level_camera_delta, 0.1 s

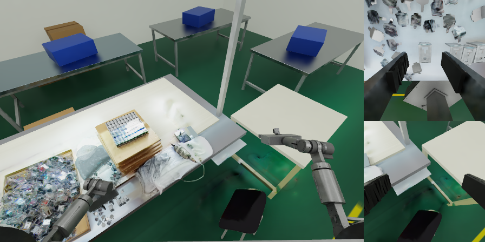R 505 814 648, -1 68 73, 100 -1 1, 96. L -455 1093 352, -1 100 0, 81 0 59, 45. Base. Camera 1160, -1 72 69, 100 1 0

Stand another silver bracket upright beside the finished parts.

L501491500500500500501 B500500500
